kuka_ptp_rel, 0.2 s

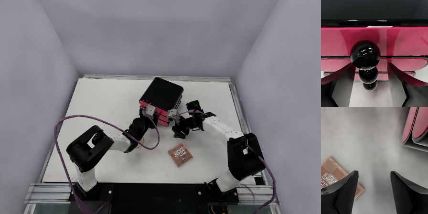R joints 20 96 59 -29 -36 -48, 304 -108 77, 11 68 -72, 98 -21 -5, 49. L joints -42 108 41 57 -15 -4, 391 17 113, 89 -44 -15, -44 -90 2, 52. Camera -99 0 938, 55 -2 -84, 0 -100 3

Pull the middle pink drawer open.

R: GRIP(49.1)
L: PTP_REL {A1 0.13, A2 -0.11, A3 0.17, A4 -0.56, A5 0.15, A6 0.00}
L: GRIP(52.1)
